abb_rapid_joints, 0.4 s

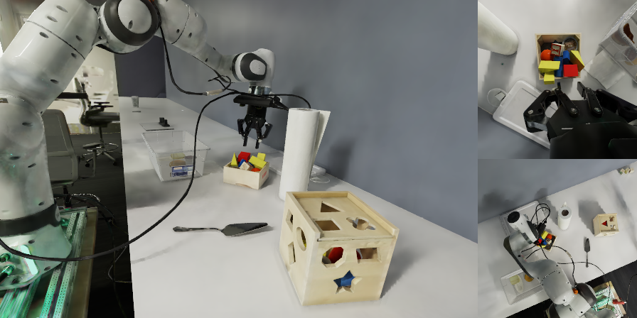R joints 20 34 -9 -77 3 102 -29, 660 147 115, -16 -7 -98, -65 76 5, 47. Camera 210 -636 350, 43 85 -31, 90 -44 5
MoveAbsJ [20.4,34.5,-9.5,-76.8,2.5,101.7,-28.7], vmax, fine, tool0;
g_MoveTo 46.6;

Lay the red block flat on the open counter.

MoveAbsJ [21.9,25.7,-9.8,-94.6,1.1,116.0,-28.7], vmax, fine, tool0;
